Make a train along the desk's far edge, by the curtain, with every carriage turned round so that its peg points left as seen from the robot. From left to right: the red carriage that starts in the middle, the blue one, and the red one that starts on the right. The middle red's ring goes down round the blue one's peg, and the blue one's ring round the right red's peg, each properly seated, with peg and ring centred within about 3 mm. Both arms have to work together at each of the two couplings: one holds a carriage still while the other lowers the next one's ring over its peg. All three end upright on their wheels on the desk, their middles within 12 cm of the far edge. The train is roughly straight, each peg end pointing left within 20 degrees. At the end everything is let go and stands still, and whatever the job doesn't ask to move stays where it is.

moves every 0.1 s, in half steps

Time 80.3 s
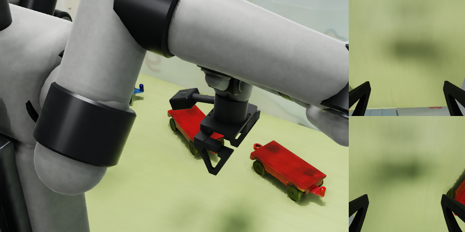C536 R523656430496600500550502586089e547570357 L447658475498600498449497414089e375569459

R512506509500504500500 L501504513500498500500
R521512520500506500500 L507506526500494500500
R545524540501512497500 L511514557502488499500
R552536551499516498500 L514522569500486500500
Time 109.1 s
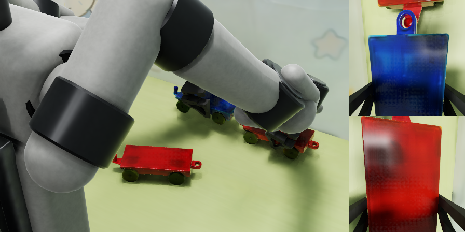C536 R564692493489591540549470581077e534602403 L526686514537592512451530418076e438604465

L503506498
L499506498
L498504501
hold
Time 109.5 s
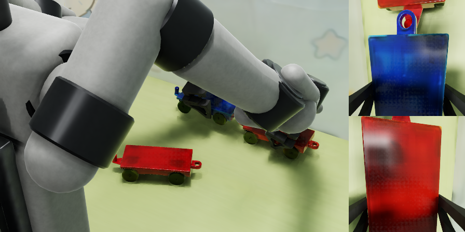C536 R564692493490591540549470581077e534602403 L527686514537592512451530418076e439604464

hold
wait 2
L498506501
L498510501
L498508501
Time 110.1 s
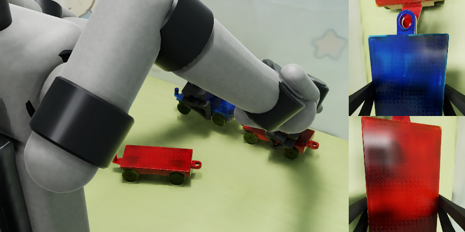C536 R564692493489591540549470581077e534602403 L527687514537592512451530418076e440605464

L498508501
L501506502
L501510502
L501510502
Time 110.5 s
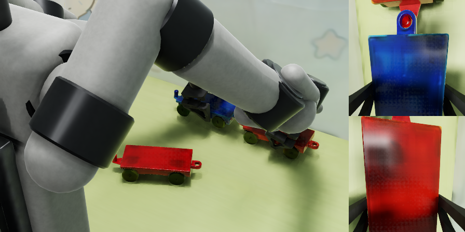C536 R564692493489591540549470581077e534602403 L526689514537592511451530418076e440605463

L501508502
L500510500
L500514500
L499516498
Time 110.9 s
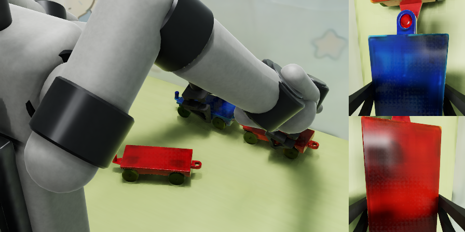C536 R564692493489591540549470581077e534602403 L527690514537592512451530418076e442606463

L499516498
L499512498
L499512498
L499512498
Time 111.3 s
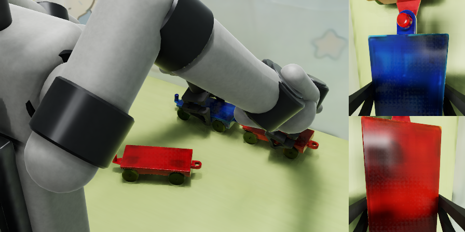C536 R564692493489591540549470582077e534602403 L527692514537592512451530418076e443606462

L499510498
L499506498
L499506498
L499506498
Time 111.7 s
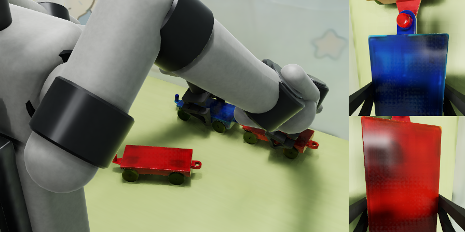C536 R564692493489591540549470582077e534602403 L527692514537592512451530418076e443606462

L499506498
L499506498
L498506497
L496506498
L497504499
L499504498
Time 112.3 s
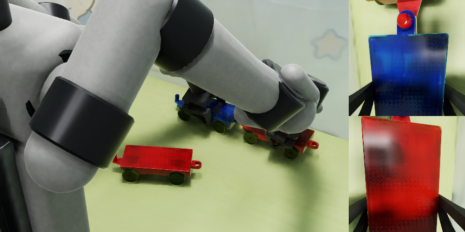C536 R564692493489591540549470582077e534602403 L527692514537592512451531418076e444606462

R500500500500500500514 L499504498500500500514
R500500500500500500514 L497504499498500501514
R500492500500500500509 L498494501498500501510
R500484500 L502478503
